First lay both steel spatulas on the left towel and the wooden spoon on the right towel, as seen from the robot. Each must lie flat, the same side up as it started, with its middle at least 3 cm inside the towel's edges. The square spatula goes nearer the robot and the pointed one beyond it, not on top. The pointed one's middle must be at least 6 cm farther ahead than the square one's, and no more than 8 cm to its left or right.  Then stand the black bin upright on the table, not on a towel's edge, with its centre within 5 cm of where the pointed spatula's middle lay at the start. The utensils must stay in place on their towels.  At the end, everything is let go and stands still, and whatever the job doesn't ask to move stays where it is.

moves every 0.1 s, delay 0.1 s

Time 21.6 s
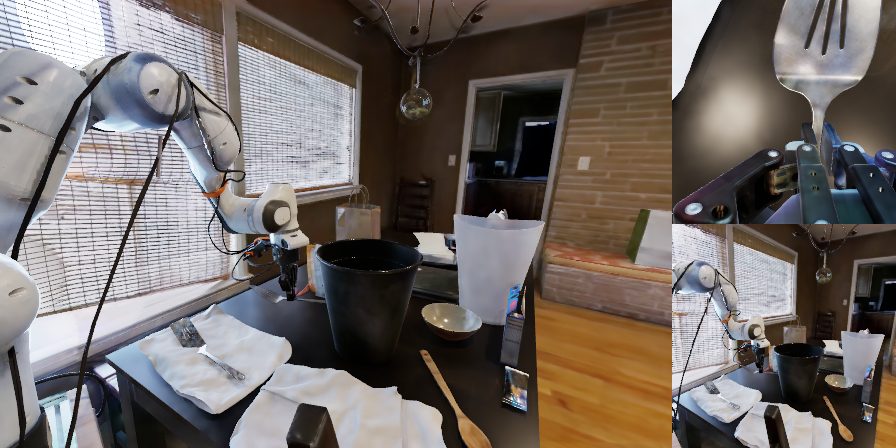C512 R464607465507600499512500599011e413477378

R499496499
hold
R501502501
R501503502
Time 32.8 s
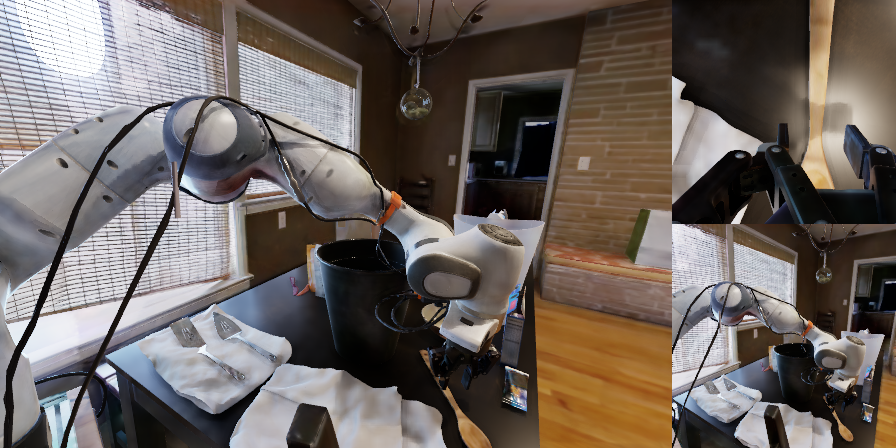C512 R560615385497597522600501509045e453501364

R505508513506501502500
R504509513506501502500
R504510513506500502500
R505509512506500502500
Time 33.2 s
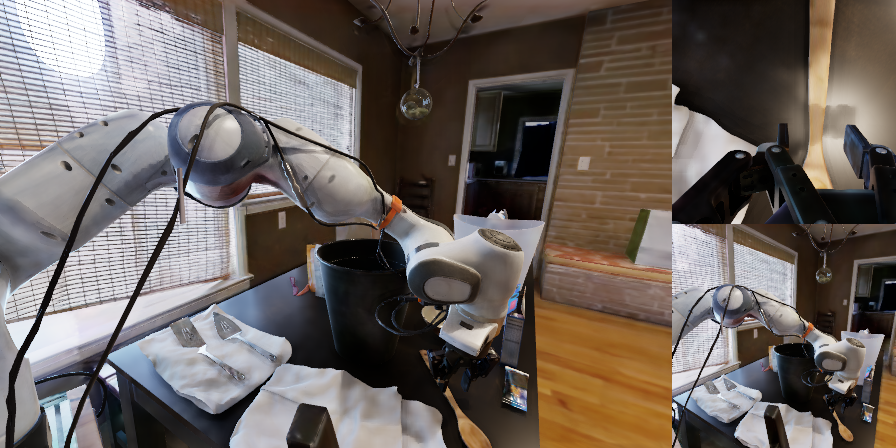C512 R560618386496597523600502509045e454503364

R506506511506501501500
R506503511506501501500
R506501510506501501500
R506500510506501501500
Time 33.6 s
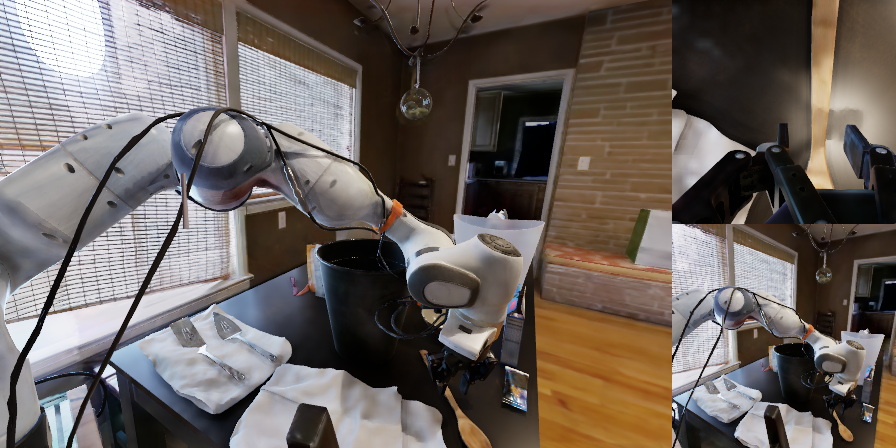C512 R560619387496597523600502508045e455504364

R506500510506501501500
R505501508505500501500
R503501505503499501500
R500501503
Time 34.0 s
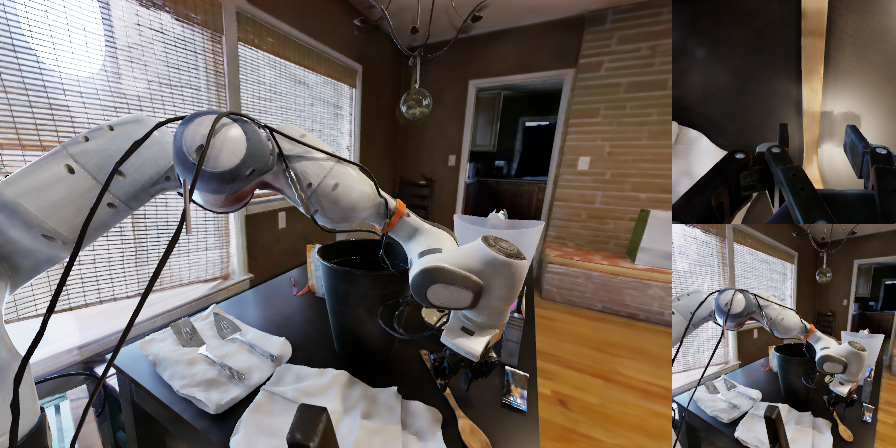C512 R562619389496596527600502507045e456505363

R499500502
R498499501
R498499500
R498499499
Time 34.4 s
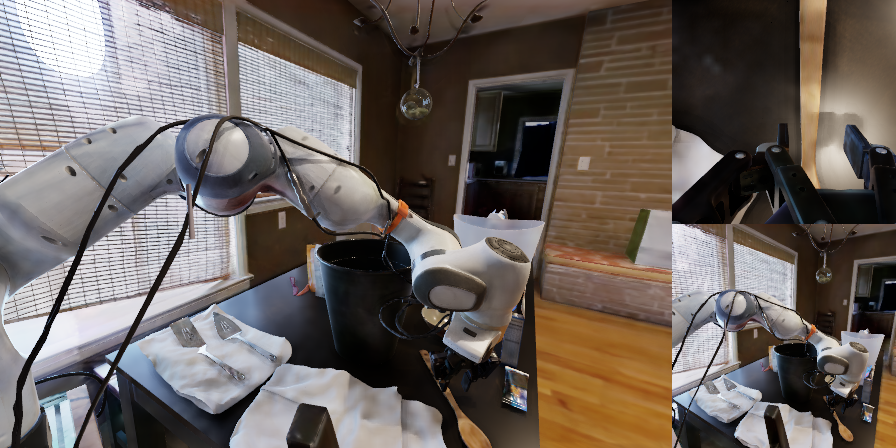C512 R562619390495596528600503508045e456506363

hold
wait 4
R498508502
R497516505500502500500
R497521506
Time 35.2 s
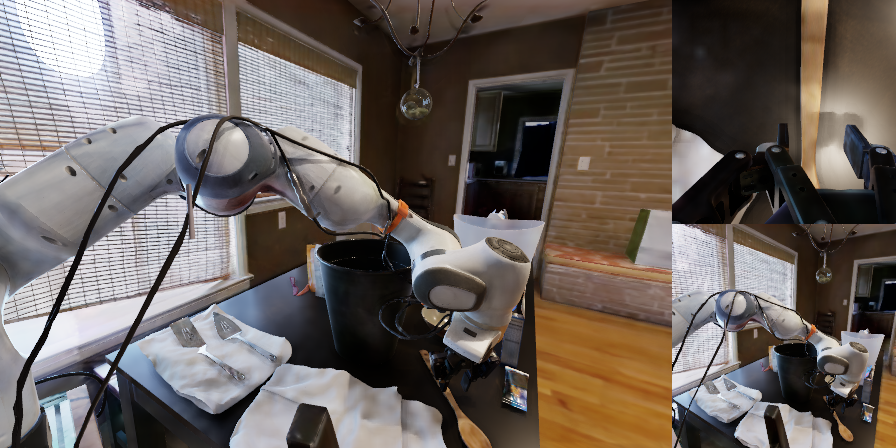C512 R561620390495596528600503509045e456507363

R498524507
R501520505
R504515504
R505509503
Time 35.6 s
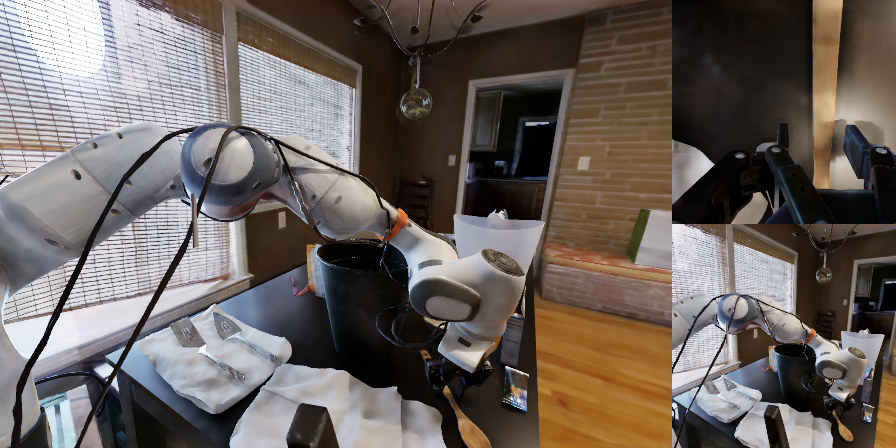C512 R559626391493596528600505508045e457509364

R506505503
R507503503
R507503503
R507502503499501497460
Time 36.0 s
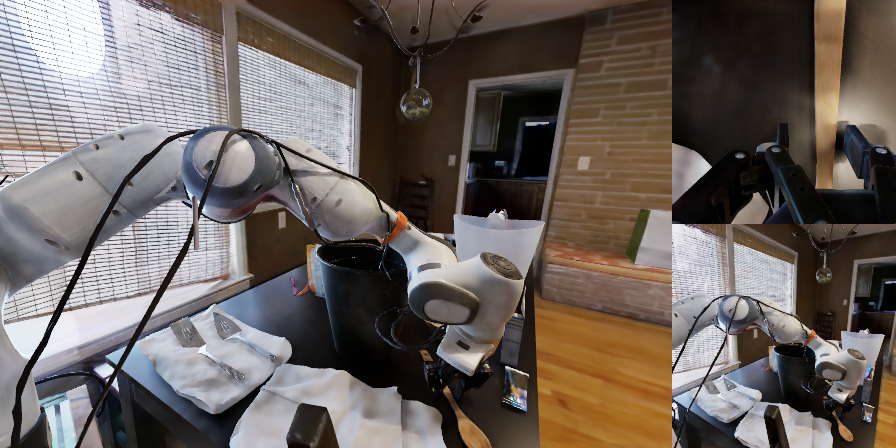C512 R560626391494596528600504508044e457509364

R505502503499500498460
R500493501499500499460
R496484499499500500467
R490466496499501500476
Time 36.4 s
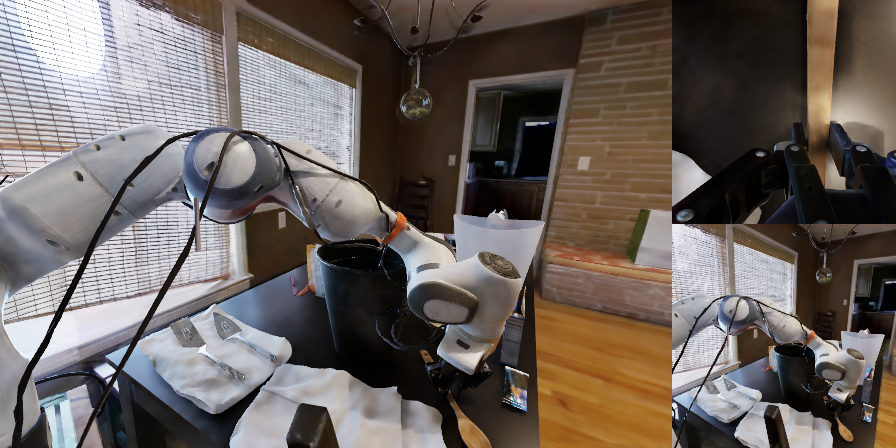C512 R561626392496596528600502508015e456508364

R484450492499501500485
R476437489499501501486
R468431487499501502486
R467448487499500504490
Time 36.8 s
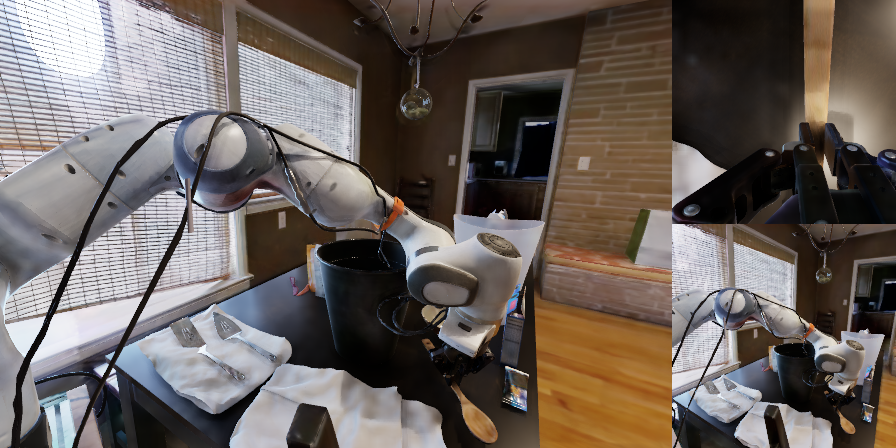C512 R561611392499596529600498508015e453501364

R469467488499501504490
R473485489498501505490
R477496489497501504490
R480498490497500504490
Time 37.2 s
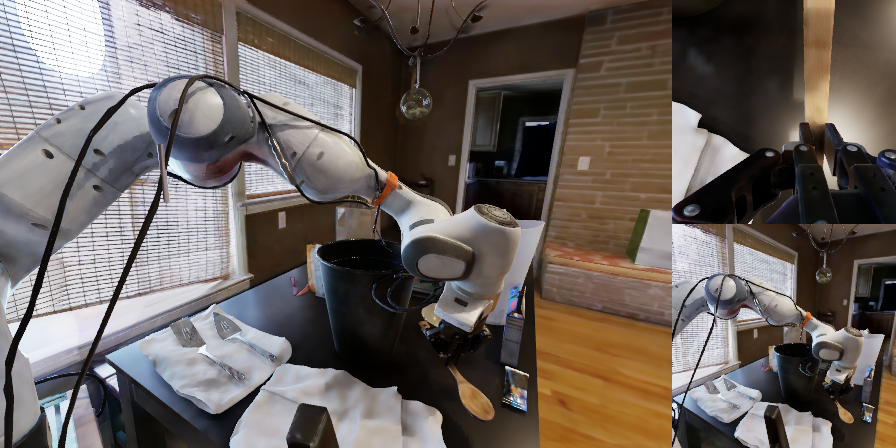C512 R558606391499595530600499507015e450495363

R482497491497500504490
R486494493498500503490
R490493496
R494495498
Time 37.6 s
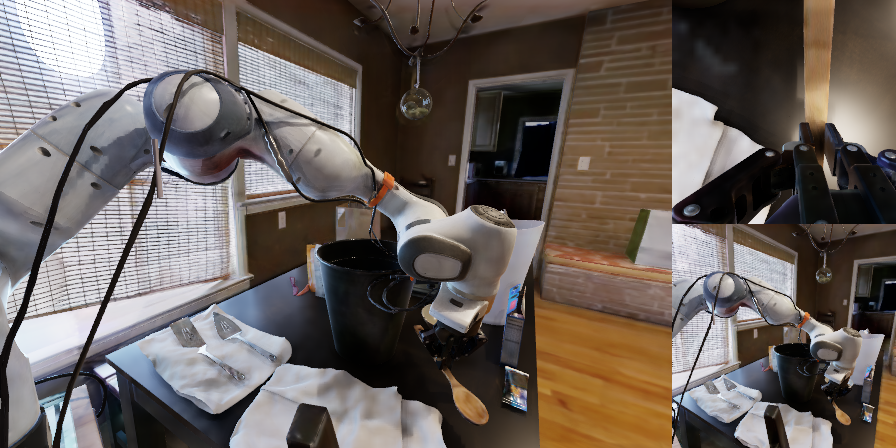C512 R555606389496596527600502508015e448493363

R497498499
hold
R501502500
R502502501
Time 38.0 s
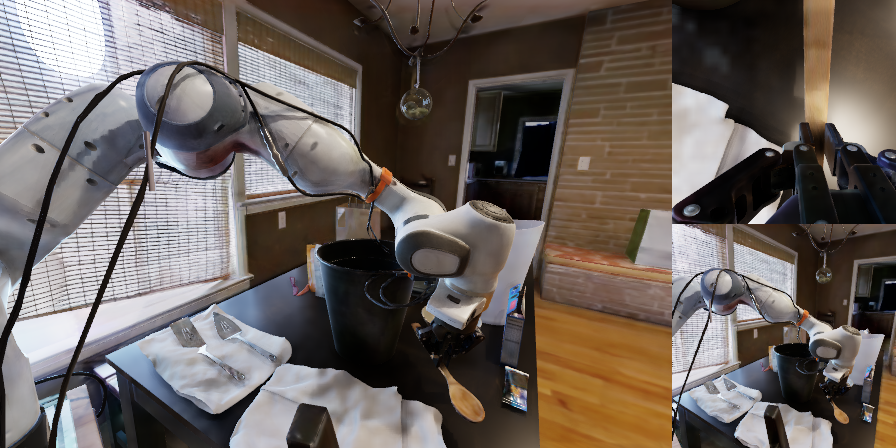C512 R553605389495596528600503507015e447491362

R503502501
R503502501
R503502501
R503502501
R503502501
R503502501
R500501489500497499490
R496501477499494499490
R489501464499490499490
R482500455500487499490
R476497452500485500490
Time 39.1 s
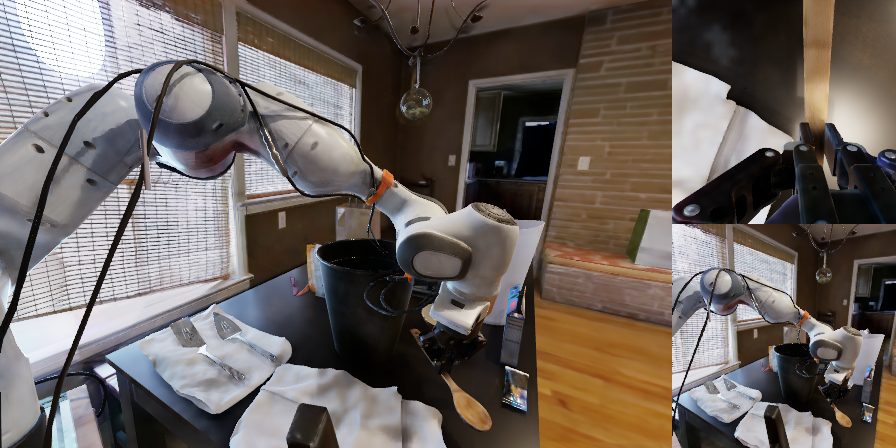C512 R552607380494597524599502516015e447490361

R478494465502488500490
R471491471502486500490
R463491474502484500490
R457491473502482500490
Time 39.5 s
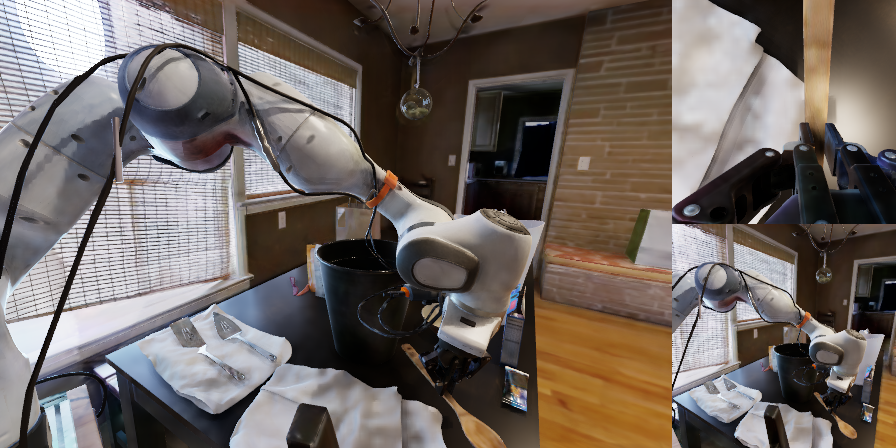C512 R547606371491597522596503526015e446487358

R451491476502480500490
R446491480502480500490
R447492485502480499490
R444492492503481499490
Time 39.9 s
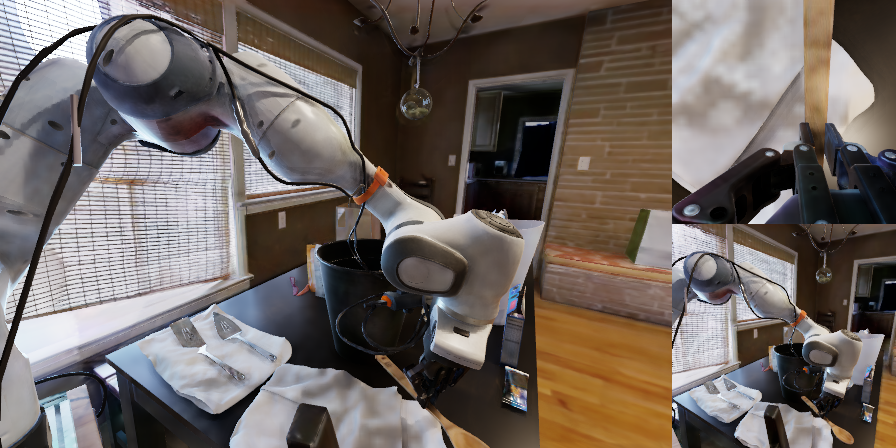C512 R535606364485597520590505544015e441481355

R443493498503481498490
R442493501502480498490
R455493502502485498490
R455494503503485498490
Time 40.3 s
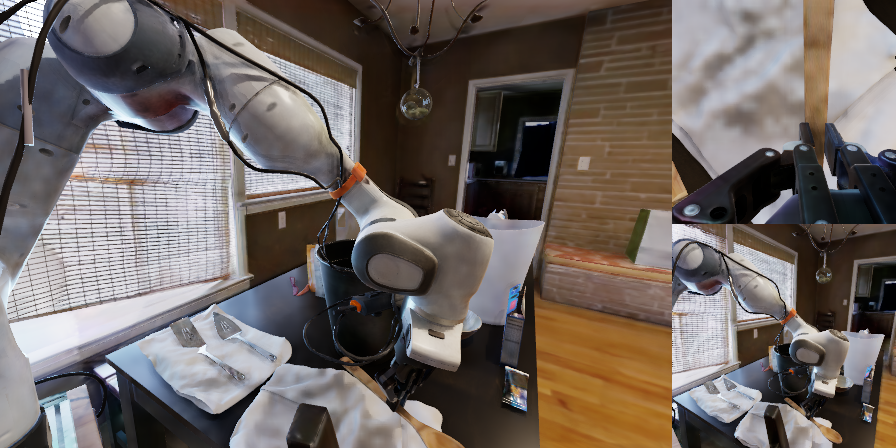C512 R521605363480596518581506559015e435474352

R454494503503484498490
R449496502503482498490
R459496502503486498490
R460504503503487497490
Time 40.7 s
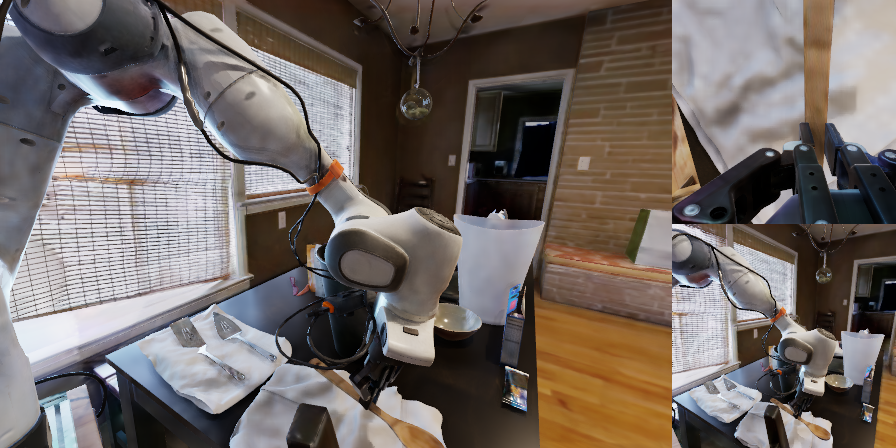C512 R509605364477596516572506569015e430470351

R463512503503487497490
R465516503503488498490
R473521503502491498490
R483522502502494498490
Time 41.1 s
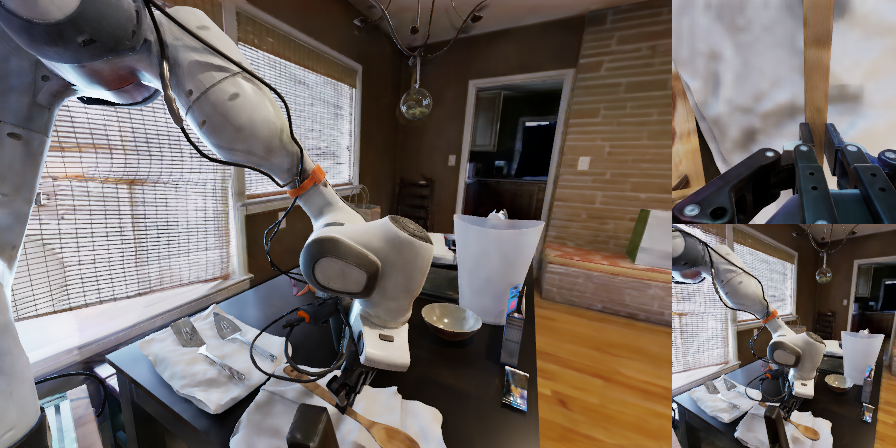C512 R499611364475596514564506577015e427468350

R490521502502496497490
R495520503503497497490
R498517503503498498490
R500516503503499498490
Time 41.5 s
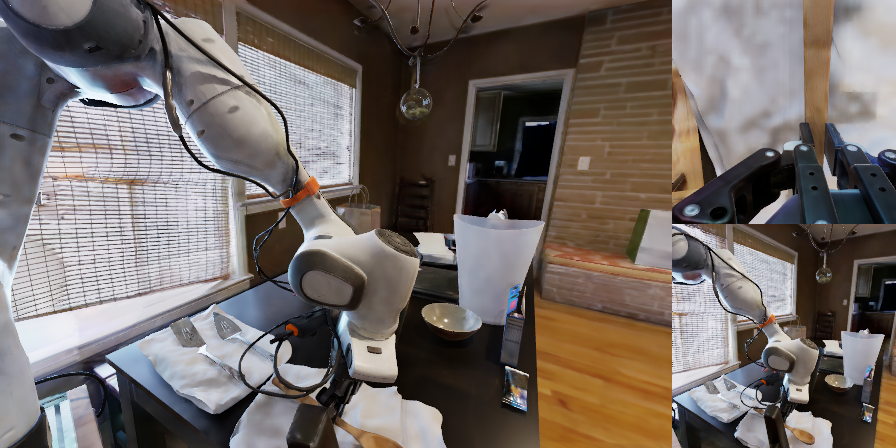C512 R497615365475596513562505578015e428469351

R502514502502499498490
R503514502502499498490
R503514502503499498490
R504514502503500498490
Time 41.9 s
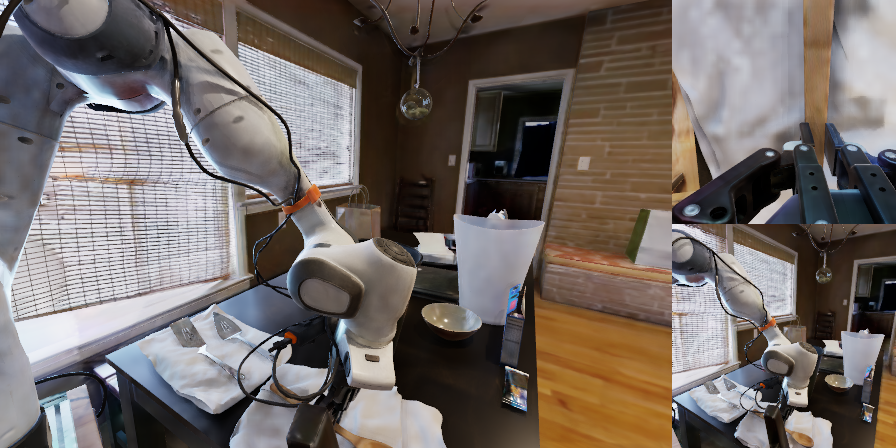C512 R496618365475596513561506579015e429470352

R504512502503500498490
R505509502503500498532
R505506503503500497532
R505504503503500497531
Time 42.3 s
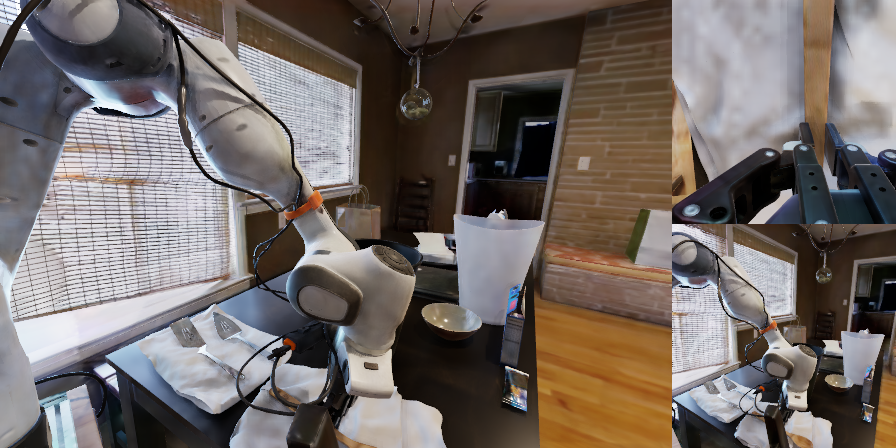C512 R496620364475596513562505579024e430471353

R505503503503500498523
R504503503502500498514
R503503502502500498506
R502503501
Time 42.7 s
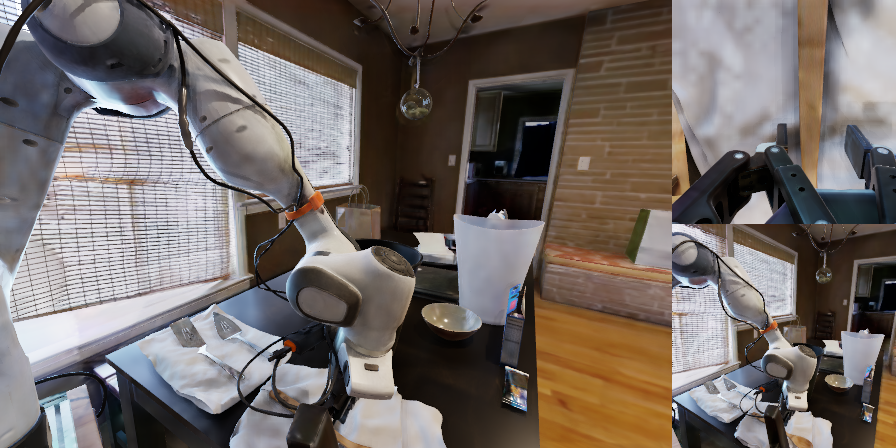C512 R497620365476596515562503579047e431471353

R501502500
hold
hold
hold
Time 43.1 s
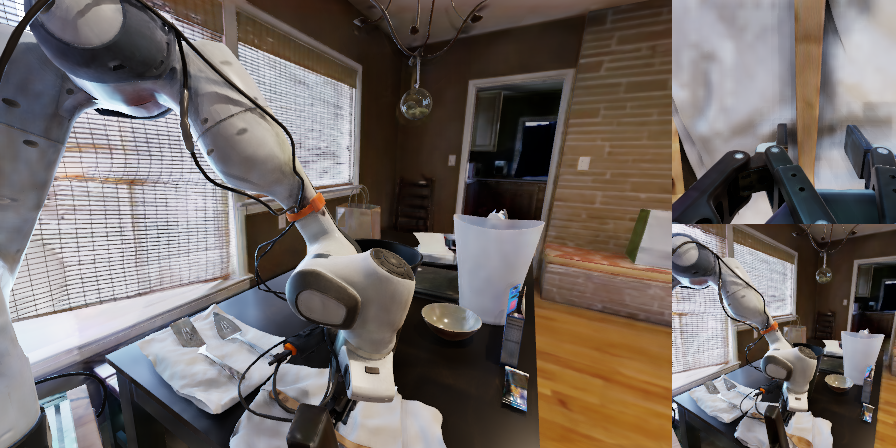C512 R498621365477596516562502579047e430471352

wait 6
R501489499
R504478497
R508458495
R511439494
R509424500499501500500
R507416506499502499500
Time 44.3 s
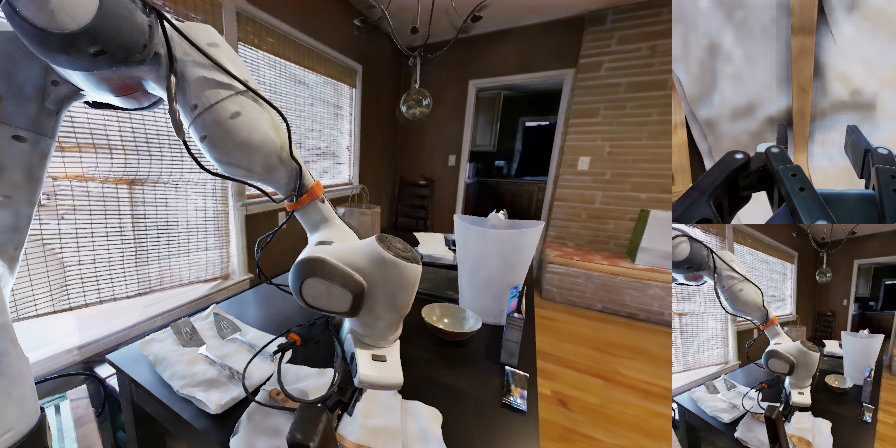C512 R502607364479596516561500579047e424466347

R500416517498502498500
R494420525498503497500
R489425532497504495500
R486430536497504495500
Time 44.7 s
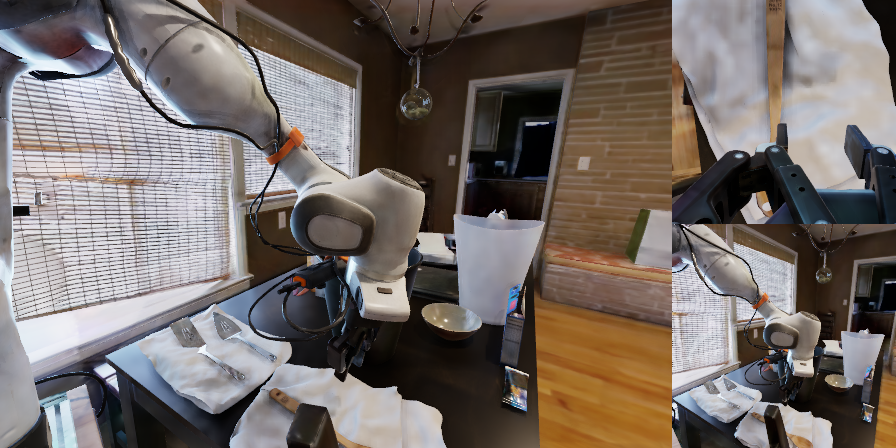C512 R504585373485598516563496578047e413460338

R483434539497505494500
R482437540497505494500
R481439541497505493505
R482440541496505493505
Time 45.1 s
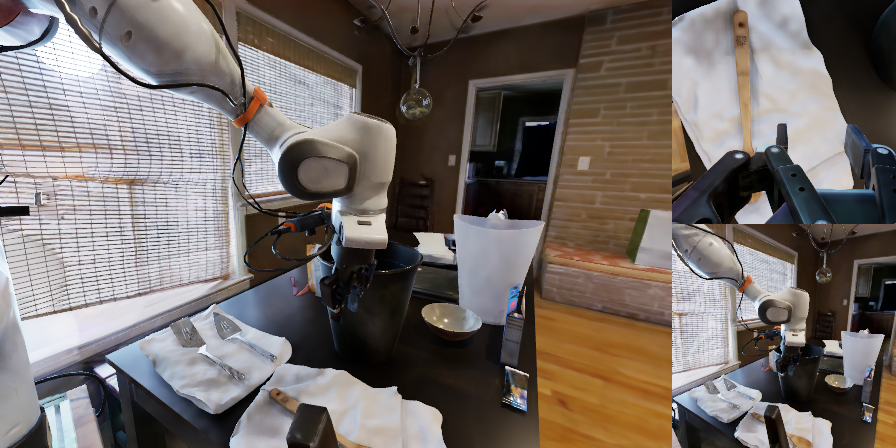C512 R501569385493598517565492576048e404457332

R483442542496506492505
R485444544496506491500
R487449547496507491500
R488454549496507490500
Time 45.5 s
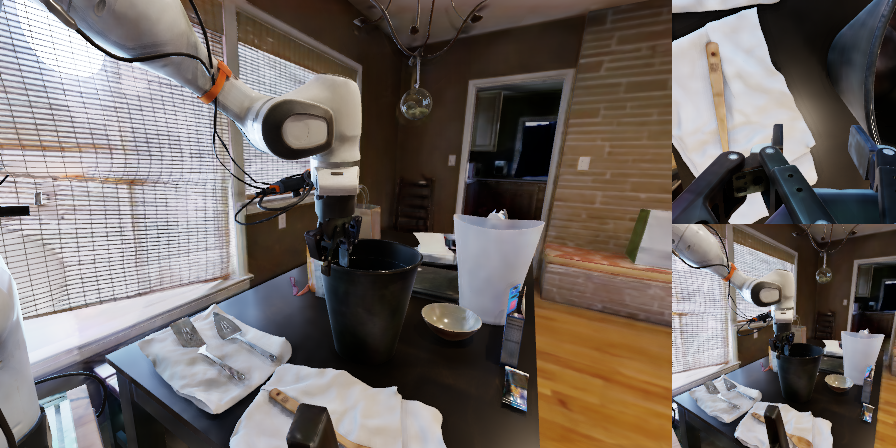C512 R497553401503599516567486573052e398456328

R493477539496506493500
R498496526496505495500
R504510515496504497500
R509516509496504497500
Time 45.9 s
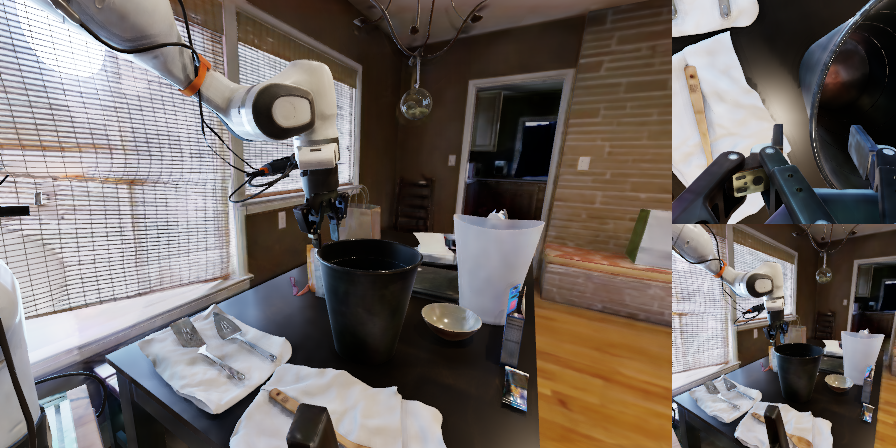C512 R493548412509598516568482571052e396456329

R509516507497504497500
R507512505497503497500
R505510503497502498500
R503509501497502498500
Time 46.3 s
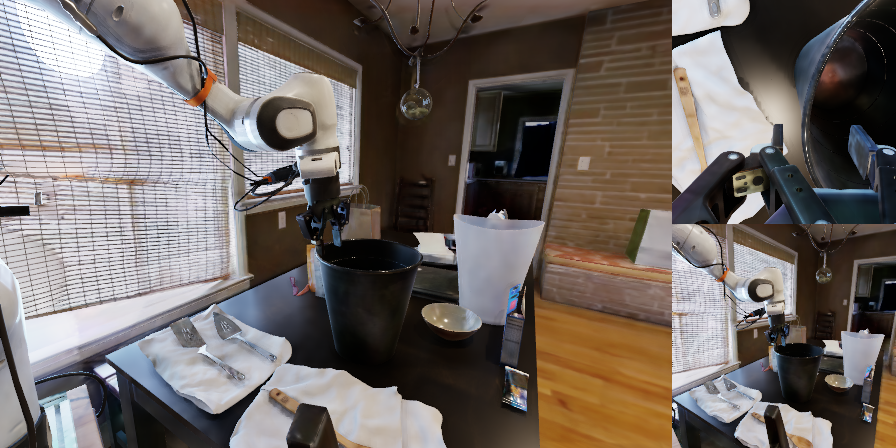C512 R495552414511598515569482570052e398456331

R503509500498502499500
R503510500498502499500
R503511500498502499500
R503510500498502499500
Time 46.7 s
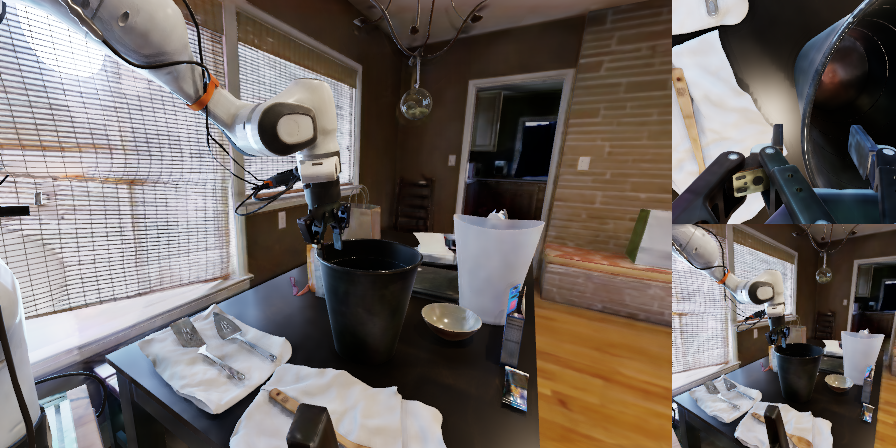C512 R495554415511598514569482570052e399456332

R503507499
R502504499
R502502499
R502501499
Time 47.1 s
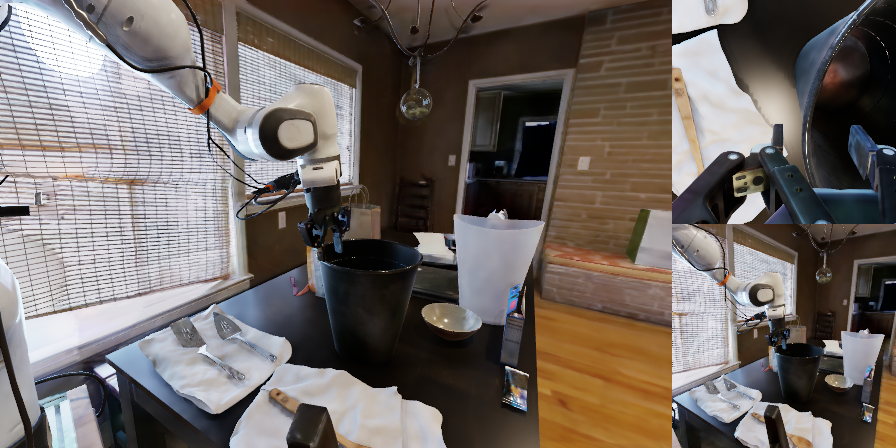C512 R495555415511598514569482570052e399456333

R502501499
R502501499
R502501499
R502501499
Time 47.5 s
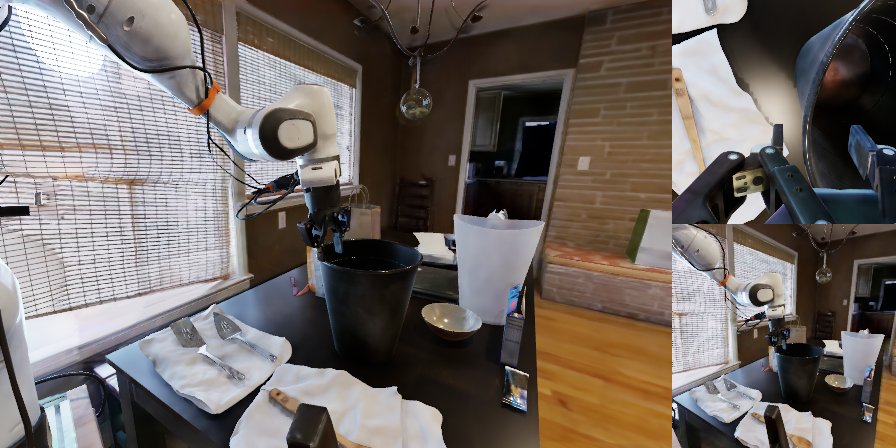C512 R495556415512598513570482569052e399456333

hold
hold
hold
hold
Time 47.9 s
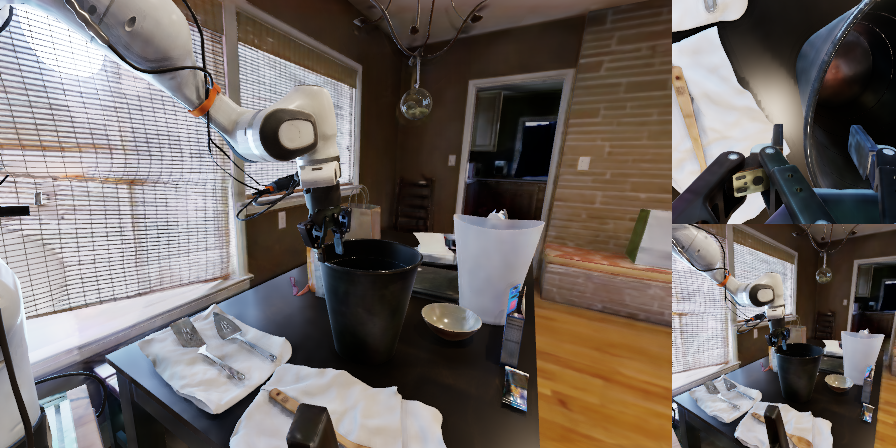C512 R496556414512598512570483569052e400456334

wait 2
R501507502
R501515503
R502524504
R501531504
R500532503
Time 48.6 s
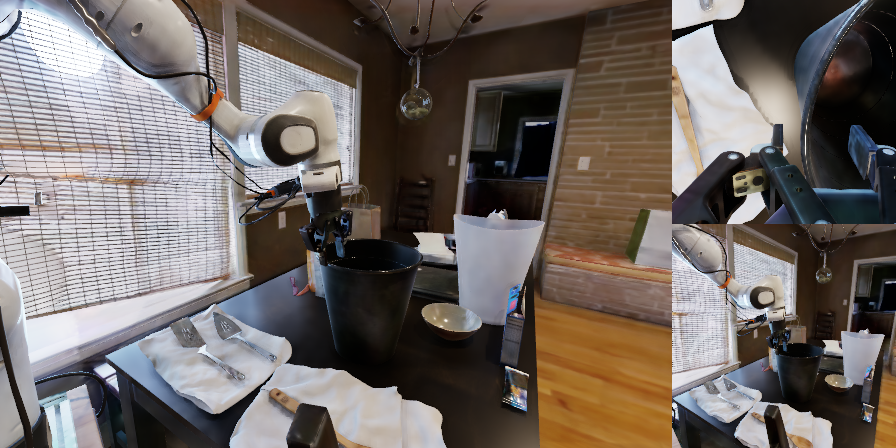C512 R497562416513598512570482569052e402457336

R499529503
R498519502501500501460
R496510501501500501460
R495504500502500501460
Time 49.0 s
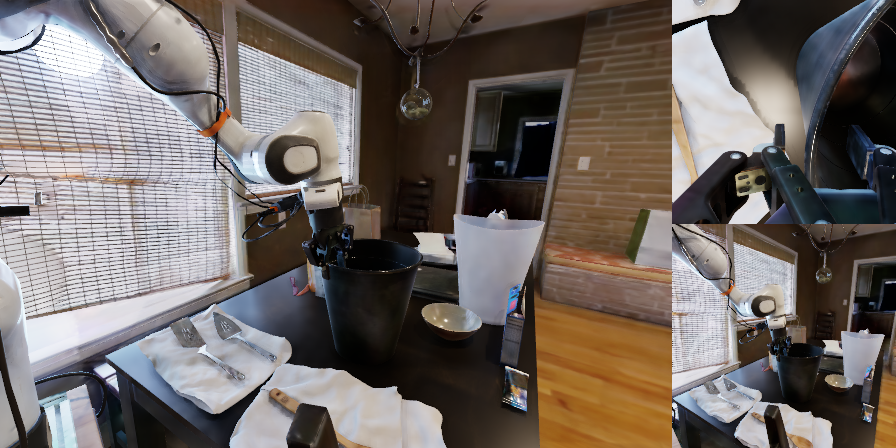C512 R498567416513599511570483570036e404457339

R495501500502500501460
R495501500502500501469
R495501499502500502478
R495501499502500502487
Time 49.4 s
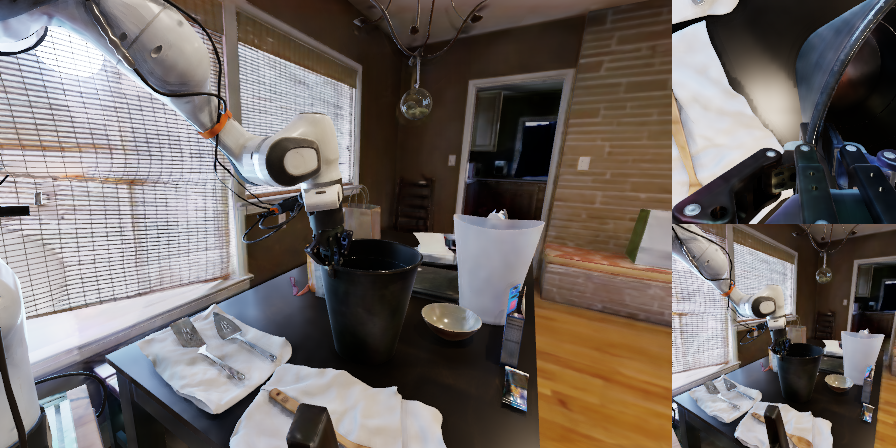C512 R498568416513598511570483570006e404457339

R495500499502500501495
R496500498501499501495
R496500497500499501495
R497500497
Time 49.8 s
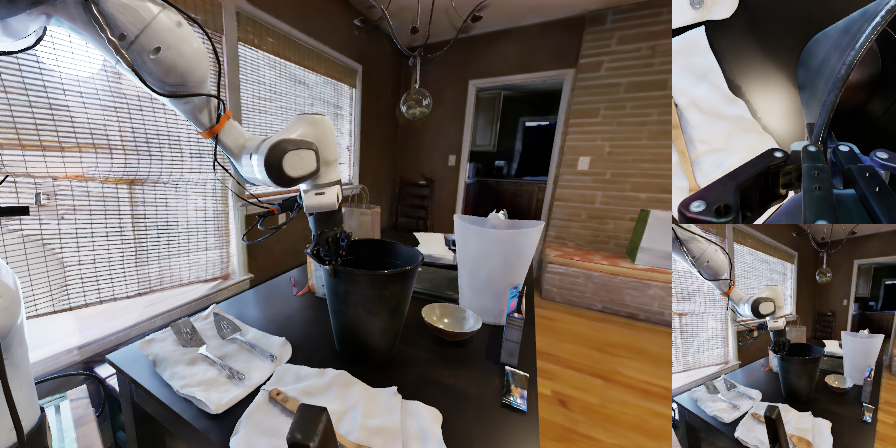C512 R497568417513598512570482569006e404457339

R497500498
R498500498
R499500499
R499492499
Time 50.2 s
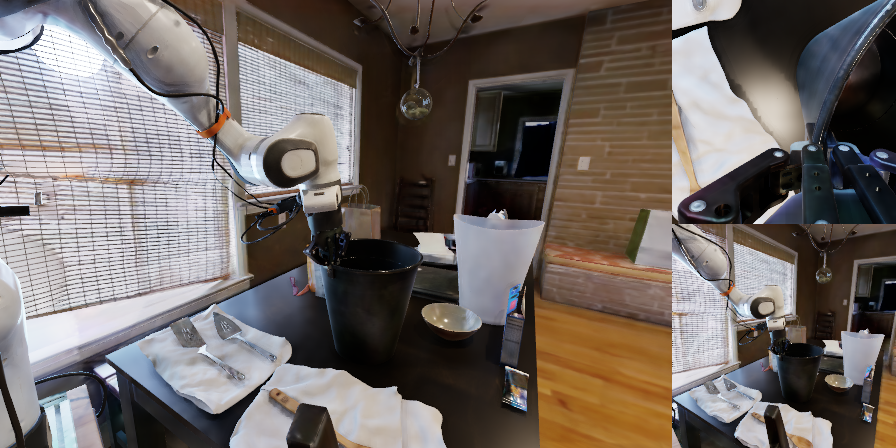C512 R496568416512598513570482569006e403457338

R499484499501500500495
R500471499
R501458500502500498495
R503450502503500497495
R506444504504500495495
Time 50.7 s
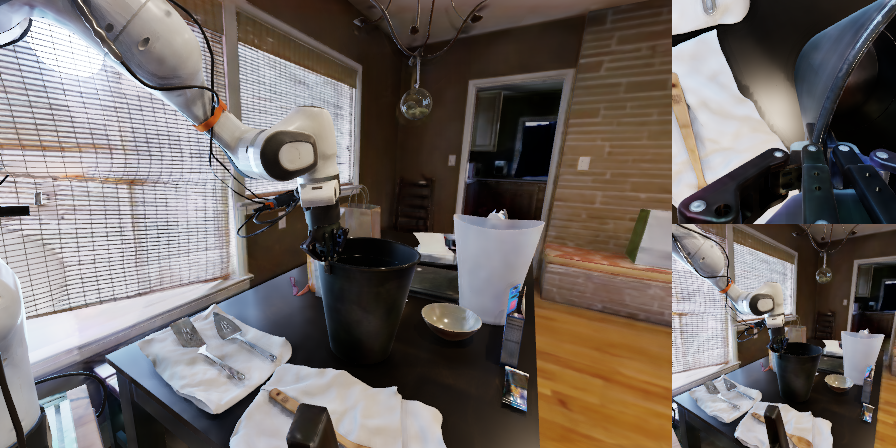C512 R495562415511598513570483569006e401456335

R508455504502500495495
R509468504501500496495
R510480504500500496495
R511486505499501496495
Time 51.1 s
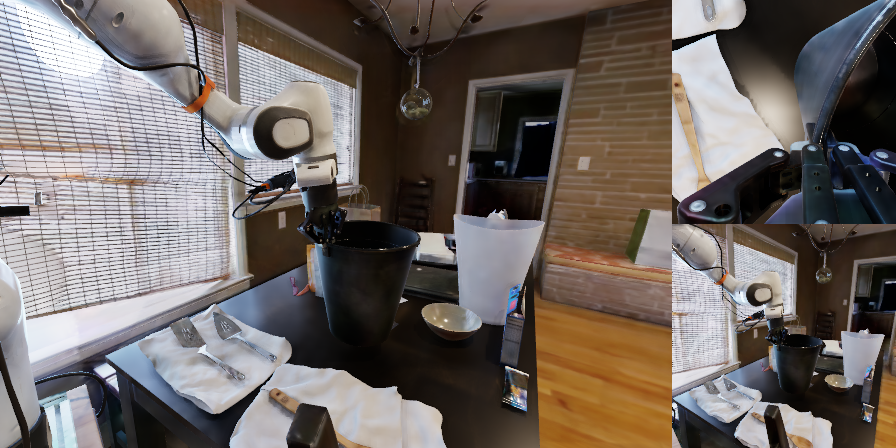C512 R494554415512598516570480569006e398456331

R511488505499501496495
R511488505499501496495
R511489505499501497495
R509492504
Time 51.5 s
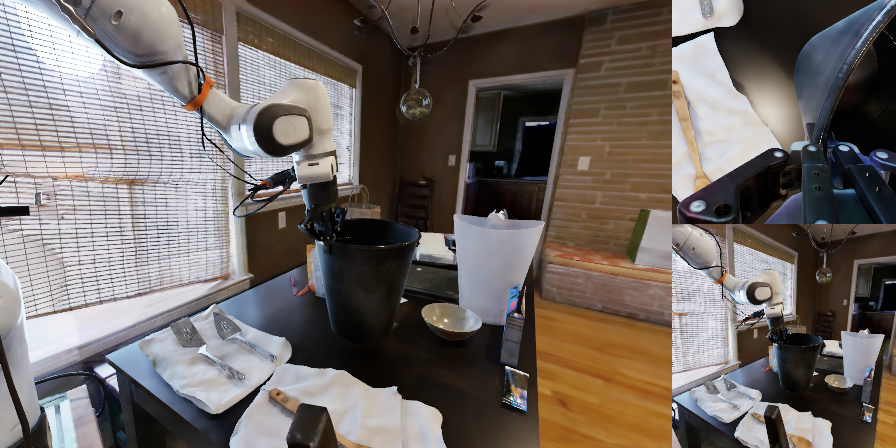C512 R495551416514598516569478569006e398456331

R506496502
R504500500
R503503500
R502503500
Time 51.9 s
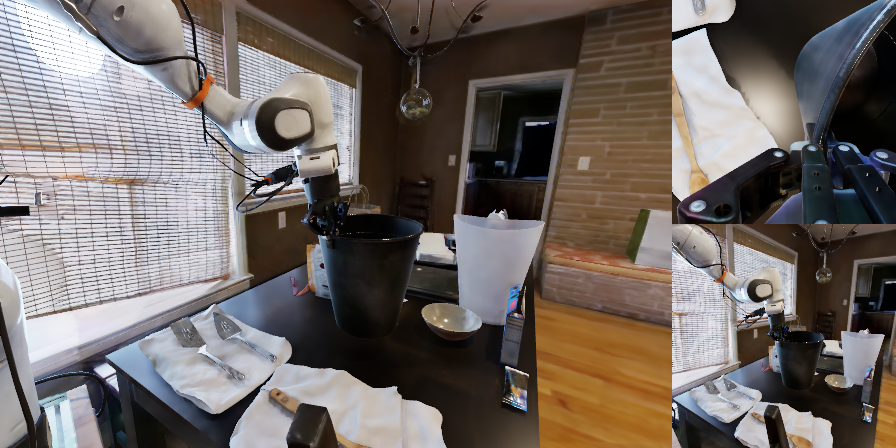C512 R496550416515598516569478569006e398456331

R501502500
hold
hold
hold
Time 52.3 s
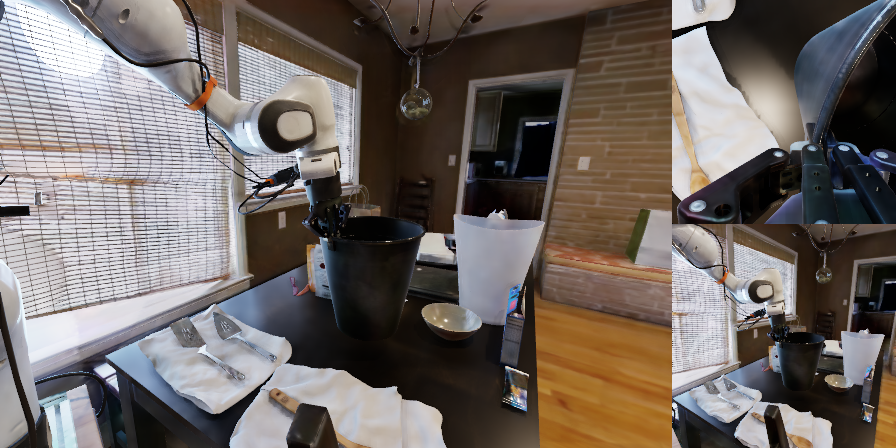C512 R497551416515598515569479569006e398456332

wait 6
R497500501
R495500502
R490500505
R486500507
R479500511
R472501514
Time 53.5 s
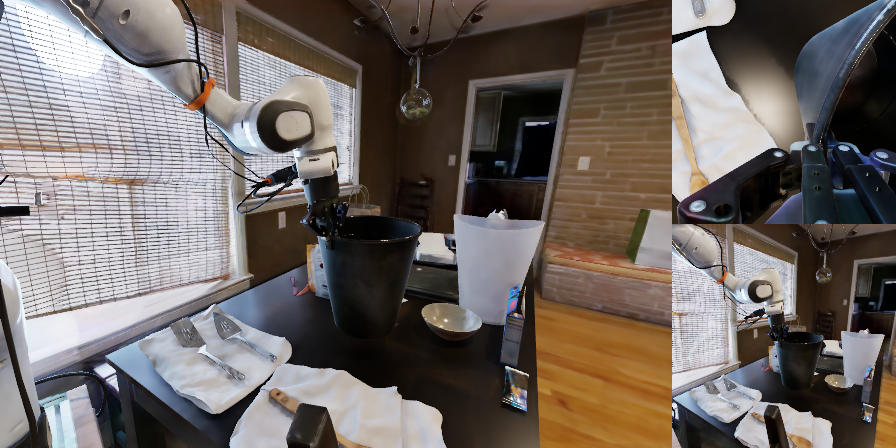C512 R495551419515598515570479569006e398456332

R464501518
R457502520
R465502514
R463503514
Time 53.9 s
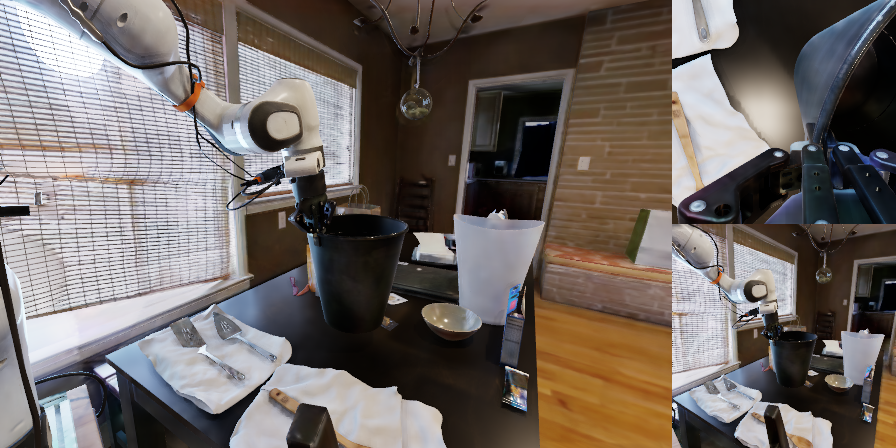C512 R485551426515598515570479569006e396456332

R462503514
R462503515
R458504518
R456505519
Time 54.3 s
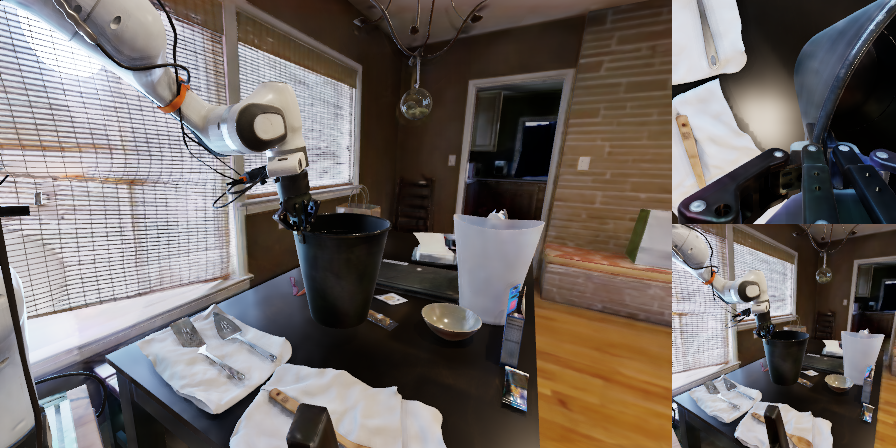C512 R476551432514598515570479569006e394455332

R456506519
R456509520
R456511520
R463512517
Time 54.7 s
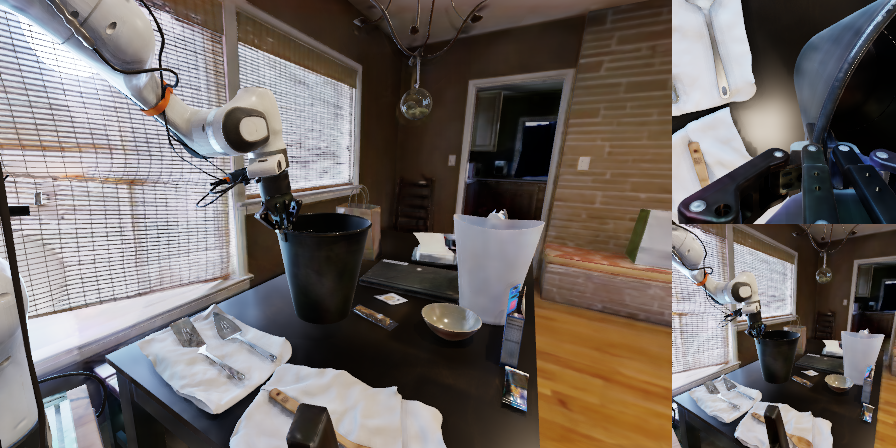C512 R463553439514598514570480569006e392455333

R464516517
R467519518
R476517514
R479519514
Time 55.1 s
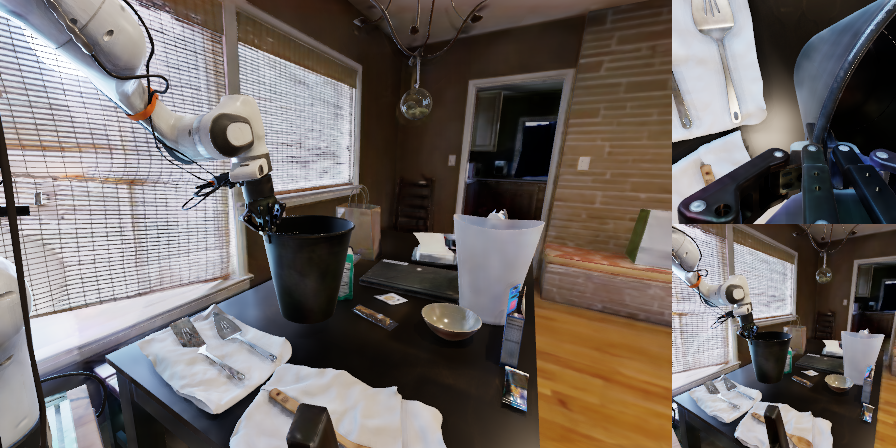C512 R453556444514598514570480569006e391455334

R483520513
R486518512
R487519510
R490518509
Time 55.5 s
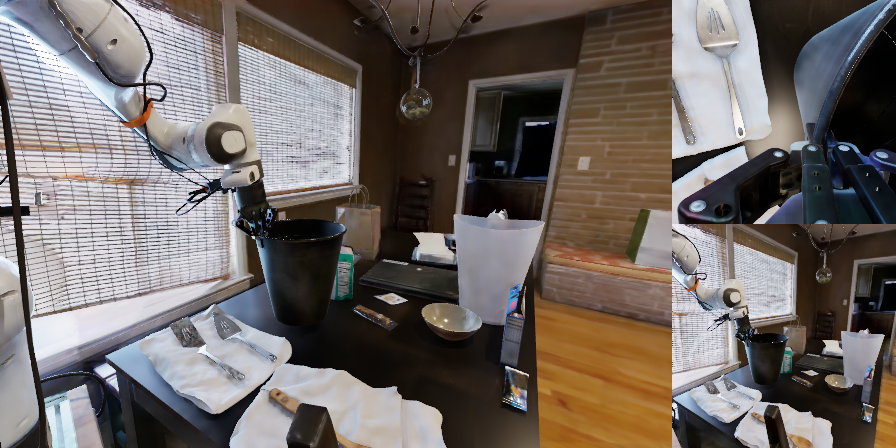C512 R448560447514598514570480569006e392456336

R492518507
R494515506
R495515504
R496514503
